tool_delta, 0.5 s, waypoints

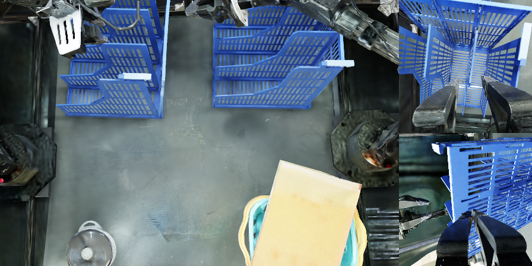R -22 751 423, -94 35 3, 35 94 -2, 0. L -194 697 350, 43 90 10, 18 3 -98, 27. Camera 1044, 0 98 21, 100 0 0

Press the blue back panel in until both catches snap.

R500501500499500499500 L484499510490503515501
